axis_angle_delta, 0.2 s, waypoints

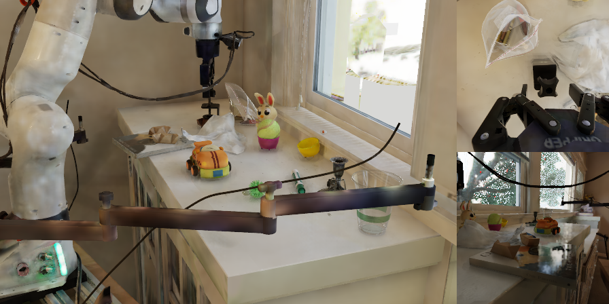R 619 271 107, 0 0 -100, -67 -75 0, 75. Camera -326 -1121 515, 56 76 -33, 81 -59 0

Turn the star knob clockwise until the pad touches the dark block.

position: 0.3 -0.1 0.1; rotation: -0.24 0.64 0.73 0.7; gripper: 7.6
